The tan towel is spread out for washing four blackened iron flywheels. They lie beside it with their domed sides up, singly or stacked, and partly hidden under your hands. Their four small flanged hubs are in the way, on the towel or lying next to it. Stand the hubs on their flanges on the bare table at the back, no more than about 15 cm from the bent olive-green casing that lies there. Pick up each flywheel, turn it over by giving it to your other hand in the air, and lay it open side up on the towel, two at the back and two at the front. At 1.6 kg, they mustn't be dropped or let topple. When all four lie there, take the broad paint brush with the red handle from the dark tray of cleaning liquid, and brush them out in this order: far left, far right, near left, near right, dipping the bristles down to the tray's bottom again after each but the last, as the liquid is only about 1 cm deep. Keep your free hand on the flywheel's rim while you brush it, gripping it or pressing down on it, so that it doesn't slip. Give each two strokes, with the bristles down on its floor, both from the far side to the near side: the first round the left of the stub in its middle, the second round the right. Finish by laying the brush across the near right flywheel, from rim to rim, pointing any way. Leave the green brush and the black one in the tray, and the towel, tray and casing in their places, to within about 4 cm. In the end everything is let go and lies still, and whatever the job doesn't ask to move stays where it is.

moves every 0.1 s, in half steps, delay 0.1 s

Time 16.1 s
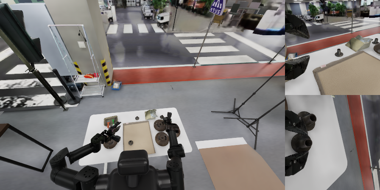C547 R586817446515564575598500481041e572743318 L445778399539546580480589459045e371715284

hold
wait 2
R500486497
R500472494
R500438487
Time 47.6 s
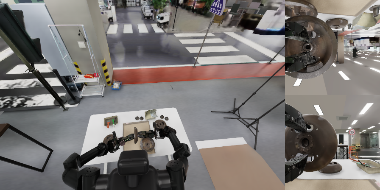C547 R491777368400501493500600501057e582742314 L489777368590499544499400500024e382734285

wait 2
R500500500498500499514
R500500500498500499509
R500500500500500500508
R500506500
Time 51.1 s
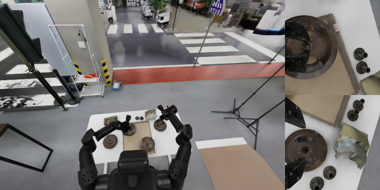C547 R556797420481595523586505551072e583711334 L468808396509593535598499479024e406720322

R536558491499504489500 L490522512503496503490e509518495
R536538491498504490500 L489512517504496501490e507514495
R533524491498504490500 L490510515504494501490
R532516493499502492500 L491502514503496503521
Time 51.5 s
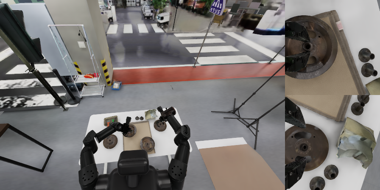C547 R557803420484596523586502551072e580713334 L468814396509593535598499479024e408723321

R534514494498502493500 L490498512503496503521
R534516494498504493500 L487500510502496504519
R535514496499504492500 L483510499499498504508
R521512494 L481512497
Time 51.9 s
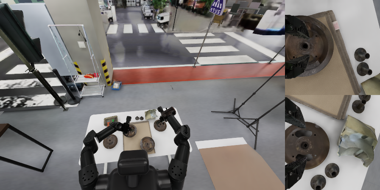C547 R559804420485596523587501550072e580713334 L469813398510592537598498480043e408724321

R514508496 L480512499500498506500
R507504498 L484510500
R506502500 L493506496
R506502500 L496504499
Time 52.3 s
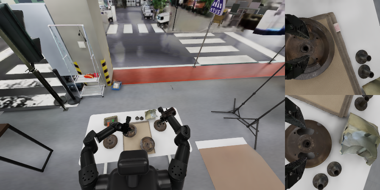C547 R561805420487596523587500550072e580714334 L467814398508593537598500480044e408724321

hold
hold
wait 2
R500516500
R498530499498498499500
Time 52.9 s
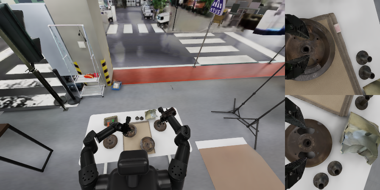C547 R561806420487596523587500550072e580714334 L467814398507593537598500481044e408724321

R495540496497498497495
R494538498498498499495
R497530497500500500492
R500520497500500500494
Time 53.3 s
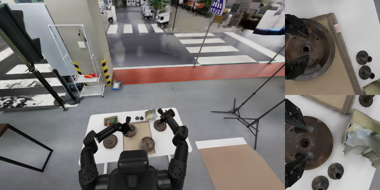C547 R561812420488597522586499551068e577716335 L467814398507593537598500481044e408724321

R497512500500500500494
R496508502
R497506500500500500460
R498502499500500500460
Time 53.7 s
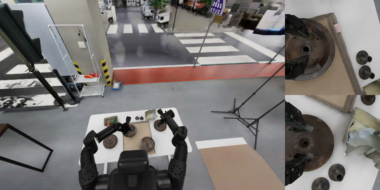C547 R561815420488597522586499550060e576717335 L467814398507593537598500481044e408724321

R500500500500500500460
R500500500500500500460
R500500500500500500460
hold
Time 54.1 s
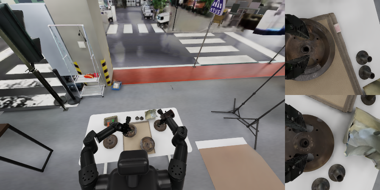C547 R561815420488597522586499550057e576717334 L467814398507593537598500481044e408724321

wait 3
R500488500 L500486500
R500476500 L500472500
R496454499499500502490 L502440501500500497500
R486434507500500506490 L500416503
R459410505500504518490 L504420498501498483500
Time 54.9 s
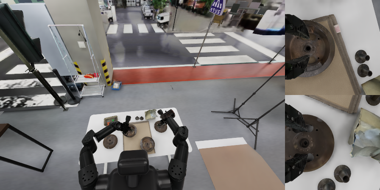C547 R562813415488598518587501550057e579716334 L467807396508593536598499481044e405722320

R439398495500508528490 L509436486500496469500
R417402475493512539490 L506458468497492453500
R404410461489516548490 L515466458496492442500
R396428449486516554490 L511472452495490438500
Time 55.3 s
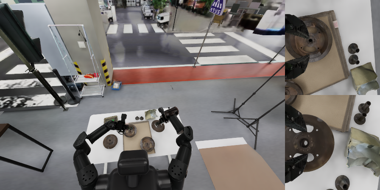C547 R550799408470595513588522542057e585714332 L470795393531588536595473484044e394720313

R396436449485518555490 L513470451496490436500e438526412
R398440448485518558490 L511470449496490436500e448526412
R396442447485518561490e536542454 L511474449494490435500
R396444447487518562490e542544444 L511474449494492435500
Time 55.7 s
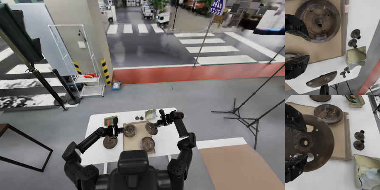C547 R531790395439579507578557526057e589722325 L474788384566565537572431491044e382724297

R406452444487516559490 L508476450495492438500
R410462440488514561490 L508476450493490437500
R401454440492514566490 L511476449493490437500
R401448443492516569490 L507484454494492445500
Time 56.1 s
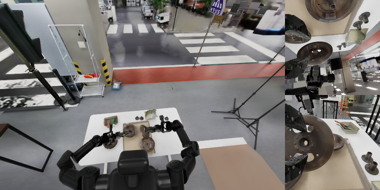C547 R513786383415551509552585510057e595734312 L477780374587528540532405496044e378728285

R403448442492514569490 L507486461493494452500
R415450449494512563490 L505490475494494466500
R427450460496510554490 L504498483495496481500e510522482
R453454479499508538490 L501498493499498492500
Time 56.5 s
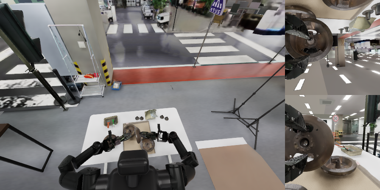C547 R496783371403516516516599500057e593746297 L479777368590502543503400500044e379732280

R468454491500506528490
R483454504503504518490
R489452509506502515490
R492450509505500512490
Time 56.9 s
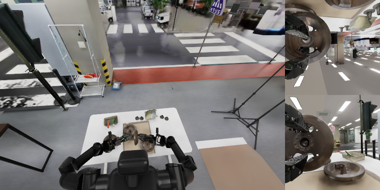C547 R492783367402506519506600498057e591750292 L479777367590500544500400500044e380734279

R493452512505500512490
R493454512505500512490
R493452512505500512490
R495464509504500508490
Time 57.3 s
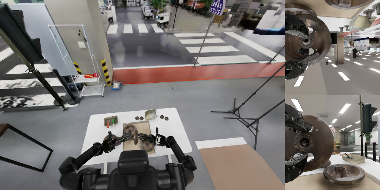C547 R491781368402503519503600499057e590750292 L478777367590500544500400500044e380734279

R496478505
R497490500
R499494502
hold
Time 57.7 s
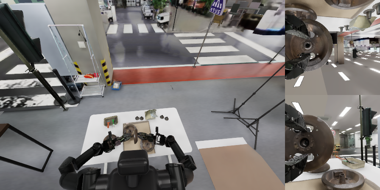C547 R491777369402501519501600500057e590750293 L478777367590500544500400500044e380734279

hold
hold
hold
L513504497498498499500
L527506496498494499500
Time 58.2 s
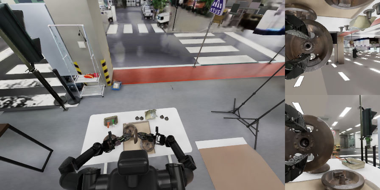C547 R491777369402500519500600500057e590750293 L479777367590500544500400500044e380734279

L541504495
L545502493500498497500
L540500499
L535500498
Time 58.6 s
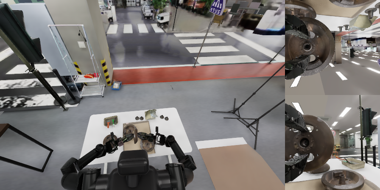C547 R491777369402500519500600500057e590750293 L485777367588500547499400500044e382737278

L518498500500500500460
L507498498500500500460
L501502498500500500466
L503500497500500500477
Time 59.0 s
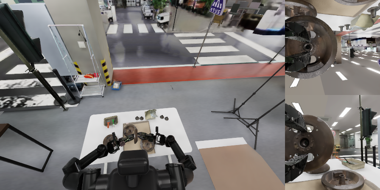C547 R491777369402500519500600500057e590750293 L488777367588500547499400500024e383739278

L501500498500500500477
L501500498500500500477
L501500498
L501500498
L501500498
L501500498
R501500498500500500514 L501500498
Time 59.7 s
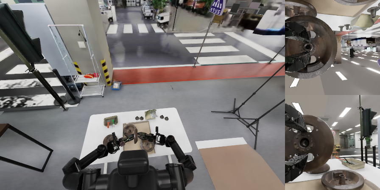C547 R491777369402500519500600500057e590750293 L488778367588500547499400500024e383739278

R501500498500500500509
R500502500500500500508
R500506500
R500506500
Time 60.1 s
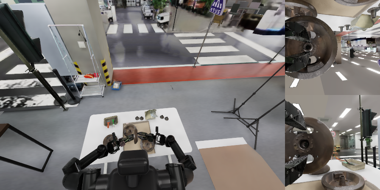C547 R491776369402499519499600500064e590750293 L489778367588500547500400500024e383739278

R500506500
R500506500
R503506500500500497510
R506504500500500497510 L502496501
R513504500500500497519 L502496501
R516502500500500500515 L502496501
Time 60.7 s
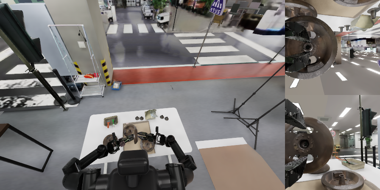C547 R491776369402500519500600500072e590750293 L489778367588500547500400501024e383739278

R529508503500502497510 L499492504
R537518502 L498490506
R541526498498500493500 L499486504503500503490
R542530496495498493500 L499488502502502510490
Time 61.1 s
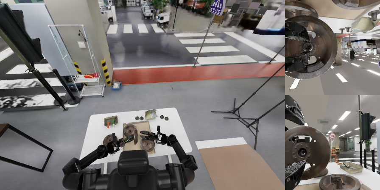C547 R495773370402496519497600502084e593748293 L488780366588502547502400502024e383738278

R558528499496500492500 L494496495504504527490
R571528502496502492500 L490496494506506536490
R542530496496510492462 L486498488506508549490
R506532490496518492462 L486500486508510559490
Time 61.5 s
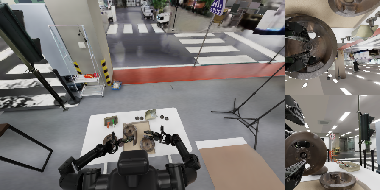C547 R505773372402497521497600502082e596746293 L486783364587523544525403501024e379733278

R479530475495514493467 L484498484508512562490
R475530474494512495484 L486496486507512563490
R486526483497506495500 L483498486508512565490
R497528485497500495500 L484502484508512565490
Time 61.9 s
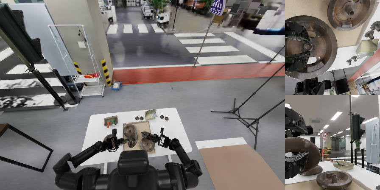C547 R501773370405497531497600502047e597748284 L482788359570560538567426496024e376727280

R505526494498500493500 L486506486507512563490
R505526494495500493500 L489504485507512563490
R505526494495500493500 L488506487507512563490e551532564
R505528491497500495500 L488508487505512562490e563534568
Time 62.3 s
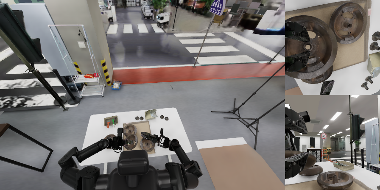C547 R501773370405497531497600501047e597749283 L477791355537586536593466487024e380728290

R504522493 L492524491504508548490
R501512496 L490542497505506538490
R501506498 L484562500502502525490
R501504498 L490572502501500514490
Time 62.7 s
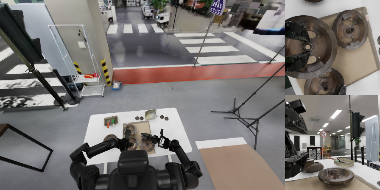C547 R501776369405499531499600500047e597749283 L476797352511593536598496480024e390734299

L489570504502498507490e508508499
L489566501e504504498
L486544504
L484528510502496504490
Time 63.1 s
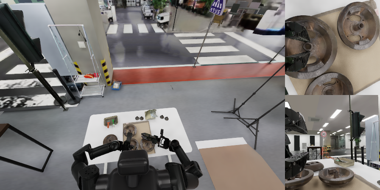C547 R502776369405499531499600500047e597749283 L476810351509593536598498479024e393736299

L491518508
L492518506
L491512508502498504521
L491506508502498504521
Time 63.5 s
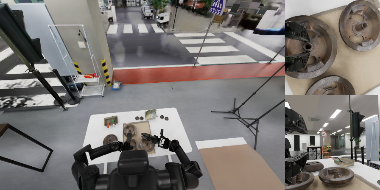C547 R502777369405500531500600500047e597749282 L476814351509593536598498480025e393737298

L489504507502498504518
L484512497500498506507
L484512497500498506500
L484514494498498506500
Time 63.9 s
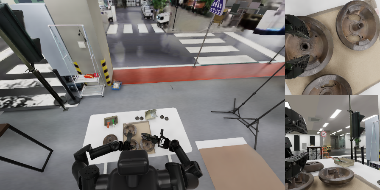C547 R502776369405499531499600500047e597749282 L476812353510592537598498480043e393737299

L485512496
L491506498
L496504499
L496502499
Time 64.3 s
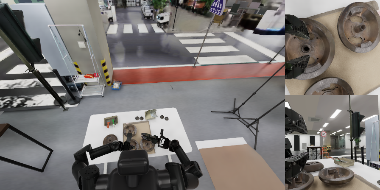C547 R502776369405499531499600500047e597749282 L475814352508593537598500481043e393737299

L498488499
L500472500
L502436504
L500410506
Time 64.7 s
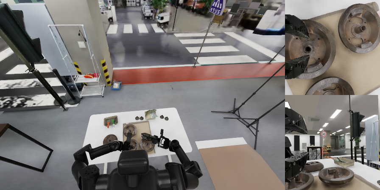C547 R502776369405499531499600500047e597749282 L474811351507593535598500481043e392736299

L482418516502510501529
L462440520497518503529e468436523
L419468534491530508522e461420522
L392486542487542512508
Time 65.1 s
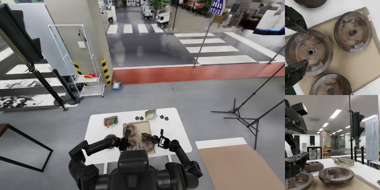C547 R502776369405499531499600500047e597749282 L469798352509595531595500470067e388727302

L369494550486544517500
L369492547484546516500
L366492547484546516500
L371490548484546516500
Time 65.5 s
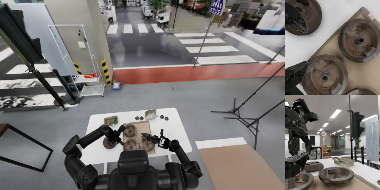C547 R502776369405499531499600500047e597749282 L444798359508598516579504439072e384715306

L383492540483548514500
L371494535479554516500e483386517
L376510529480548517500e487396515
L383522522482544516500e493418512
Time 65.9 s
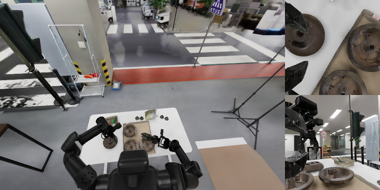C547 R502776369405499531499600500047e597749282 L429800365505600508563503423072e384708309

L411532506486530514500e496454507
L446536496492512509500
L487522497
L502506501
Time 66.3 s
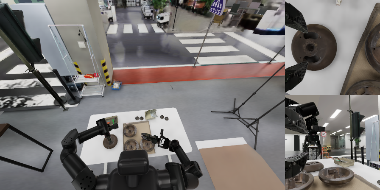C547 R502776369405499531499600500047e597749282 L416806367499600500550500414072e383700311

L503500503
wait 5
L497514497
L495530493
L492540491499500502495
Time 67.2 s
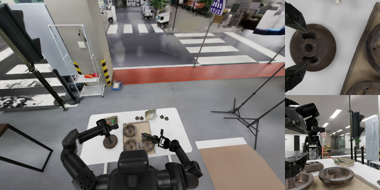C547 R502777369405499531499600500047e597749282 L416808367500600501550501413072e384701311

L492542491499500502495
L497532495500500500492
L498522493498500499494
L500512497497500500495
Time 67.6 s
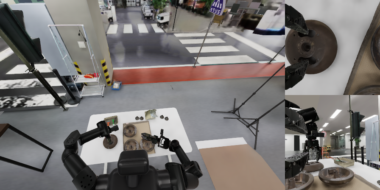C547 R502777369405499531499600500047e597749282 L415814366500600501550501413066e384704311

L498508499
L498504499500500500460
L497504497500500500460
L497502497500500500460
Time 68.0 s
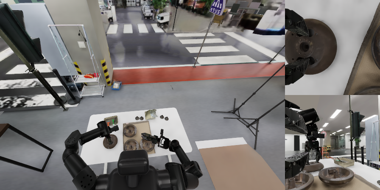C547 R502777369405499531499600500047e597749282 L415815366500600500550500413057e385705311

L497502497500500500460
L497502497500500500460
L497502497
L497502497
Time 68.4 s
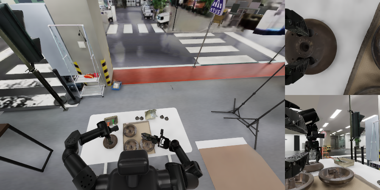C547 R502777369405499531499600500047e597749282 L415815366500600500550500413057e384705311

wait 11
L500490497
L501480498
L507460501498498499490
L518440513
L536420522498490490490
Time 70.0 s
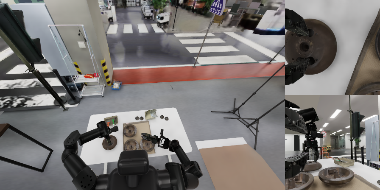C547 R502777369405499531499600500047e597749282 L415813363499600497550498414057e384704311

L549410526491482482490
L572410526483474470490
L582412530479466466490
L593426526474462463490
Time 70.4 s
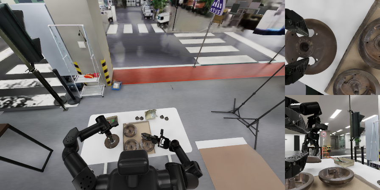C547 R502777369405499531499600500047e597749282 L425800363514598485561479424057e386700314

L597438524474460460490
L601448520472460458490
L602450515472462456490
L605450515473462451490
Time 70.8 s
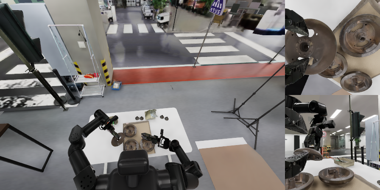C547 R502777369405499531499600500047e597749282 L443791365544586474570449450057e393702319

L605450512476462448490e516520509
L603454511480464446490e504528495
L596458513483466446490
L592462512488468443490
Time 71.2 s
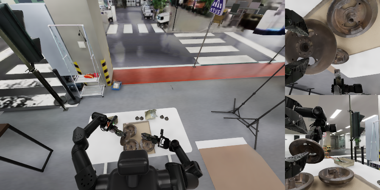C547 R502777369405499531499600500047e597749282 L462786365575562477558421478057e396709320

L595456512492468438490
L592454512492468438490
L590454508492470438490
L579454509494474445490
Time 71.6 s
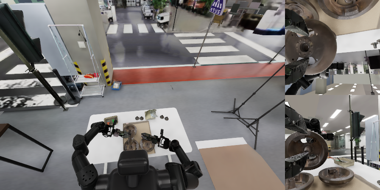C547 R502777369405499531499600500047e597749282 L478784367595530493529405495057e394721313

L567450507494480451490
L549450510498486465490
L537448512500490472490
L521450515501494480490
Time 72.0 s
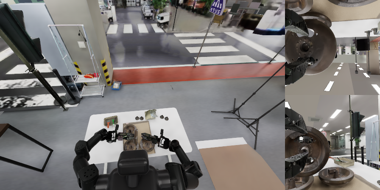C547 R502777369405499531499600500047e597749282 L487783366600508505508400501057e395731307

L514450517503498484490
L511448517503498487490
L511450517505498488490
L511450517505498488490
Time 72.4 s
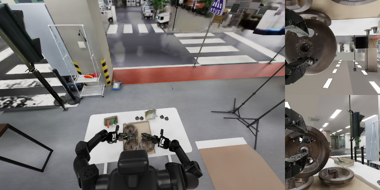C547 R502777369405499531499600500047e597749282 L488783365600506506506400502057e395732307

L511450517505498488490
L508460512503500490490
L504478508502500494490
L502492504
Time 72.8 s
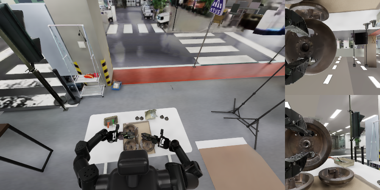C547 R502777369405499531499600500047e597749282 L490778367600501507501400500057e395731307

hold
hold
R487500497500502500500
R475500492500506500500
R464498490
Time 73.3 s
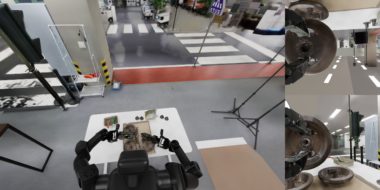C547 R500777369405500533500600500047e596750282 L490777367600500507500400500057e395731307

R460498492499504502500
R464496496
R467498493
R481498497502500501460
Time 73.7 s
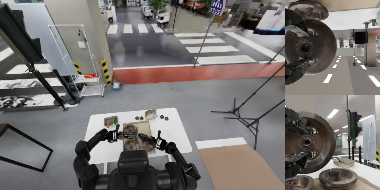C547 R493777368406500535499600500047e593752279 L490777368600500507500400500057e395731307

R491498498502498501460
R499496502500500500462
R499498502500500500477
R500500500500500500477
